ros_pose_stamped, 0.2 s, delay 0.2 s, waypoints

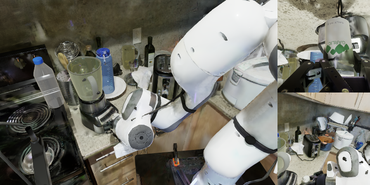R 274 358 128, 74 22 -64, -27 96 1, 45. Camera -254 323 746, 75 -9 -66, -13 -99 0
pose: {position: {x: 0.2744, y: 0.3582, z: 0.1285}, orientation: {x: -0.123, y: 0.897, z: 0.064, w: 0.419}}
gripper: {position: 0.0450}

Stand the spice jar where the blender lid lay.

pose: {position: {x: 0.3272, y: 0.2945, z: 0.1230}, orientation: {x: -0.043, y: 0.905, z: 0.021, w: 0.423}}
gripper: {position: 0.0053}
